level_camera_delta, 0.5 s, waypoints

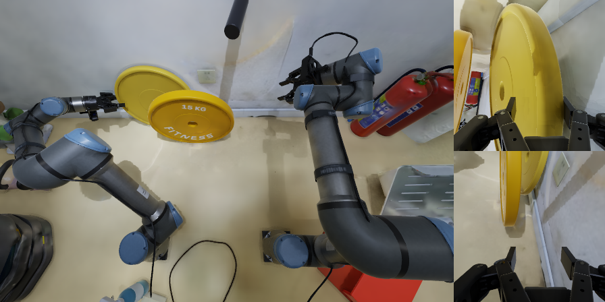R 220 597 528, -65 71 28, 15 -24 96, 61. L -584 805 650, 84 38 39, -46 11 88, 60. Camera 1026, -1 92 40, 100 1 0

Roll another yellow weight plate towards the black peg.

R500500500500500500499 L498498496502501500499
